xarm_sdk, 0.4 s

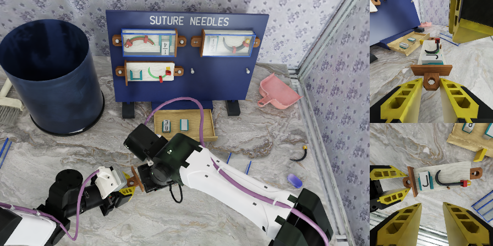R 263 -18 116, 20 9 -98, 36 -93 -1, 36. L 269 62 54, 44 -82 -36, -88 -48 0, 28. Camera -1 2 841, 51 -11 -85, -4 -99 11
right.set_servo_cartesian([262.5, -17.9, 115.7, -179.5, -12.6, 21.1])
right.set_gripper_position(328)
left.set_servo_cartesian([268.8, 61.7, 54.4, 179.7, -68.7, -61.2])
left.set_gripper_position(255)

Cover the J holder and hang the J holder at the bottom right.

right.set_servo_cartesian([286.4, -142.8, 103.7, -179.9, -16.1, -2.9])
right.set_gripper_position(748)
left.set_servo_cartesian([271.9, 65.9, 54.0, 179.6, -68.7, -60.4])
left.set_gripper_position(129)
